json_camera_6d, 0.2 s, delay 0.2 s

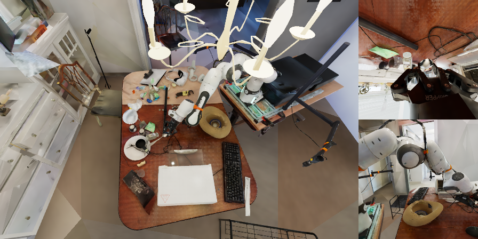R -110 119 1236, -55 75 37, 61 67 -43, 44. Camera 1195, 0 -55 -84
{"arm": {"position": [-0.110, 0.119, 1.236], "rotation": [0.564, 0.010, 0.826, 0.612, 0.666, -0.426], "gripper": 0.044}}

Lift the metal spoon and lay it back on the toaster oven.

{"arm": {"position": [-0.114, 0.134, 1.243], "rotation": [0.559, 0.007, 0.829, 0.617, 0.665, -0.421], "gripper": 0.004}}
